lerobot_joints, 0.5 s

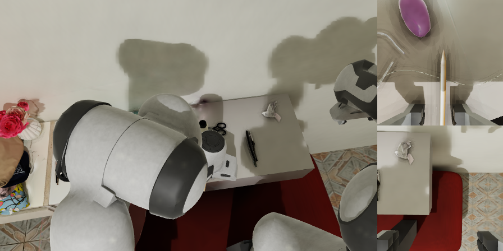R joints -37 -13 -4 -146 -1 132 6, 331 -489 254, -1 0 -100, 1 -100 0, 78. L joints -29 23 -8 -151 23 173 7, 299 -57 11, -1 0 -100, -34 -94 1, 27. Camera 27 43 947, 45 -6 -89, -14 -99 0
{"right_j1.pos": -36.5, "right_j2.pos": -13.3, "right_j3.pos": -3.8, "right_j4.pos": -145.8, "right_j5.pos": -1.4, "right_j6.pos": 132.1, "right_j7.pos": 5.6, "right_grip.pos": 99, "left_j1.pos": -28.8, "left_j2.pos": 23.0, "left_j3.pos": -7.8, "left_j4.pos": -151.4, "left_j5.pos": 22.5, "left_j6.pos": 173.3, "left_j7.pos": 6.9, "left_grip.pos": 35}

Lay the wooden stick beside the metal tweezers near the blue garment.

{"right_j1.pos": -36.5, "right_j2.pos": -13.3, "right_j3.pos": -3.8, "right_j4.pos": -145.8, "right_j5.pos": -1.4, "right_j6.pos": 132.1, "right_j7.pos": 5.6, "right_grip.pos": 100, "left_j1.pos": -30.4, "left_j2.pos": 22.9, "left_j3.pos": -6.8, "left_j4.pos": -151.2, "left_j5.pos": 22.9, "left_j6.pos": 173.3, "left_j7.pos": 5.7, "left_grip.pos": 27}
